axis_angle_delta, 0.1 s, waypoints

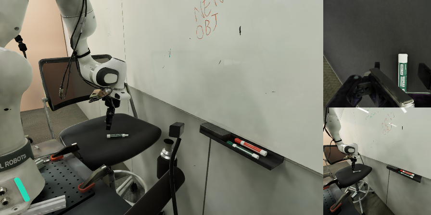R 433 254 -42, -19 12 -97, 59 81 -1, 62. Camera -7 -585 395, 66 67 -35, 71 -70 0

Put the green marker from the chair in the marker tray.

position: 1.2 1.4 -2.0; rotation: -0.11 -0.86 0.50 1.5; gripper: 6.3
